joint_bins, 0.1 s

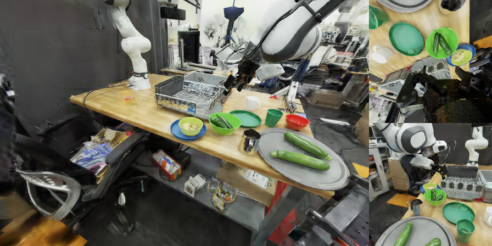R joints -4 18 8 -126 -3 166 -3, 651 52 205, 37 5 -93, -14 99 0, 88. Camera 197 529 436, 75 -39 -54, -45 -89 2

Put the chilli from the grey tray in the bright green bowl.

128 128 128 128 128 128 128 255
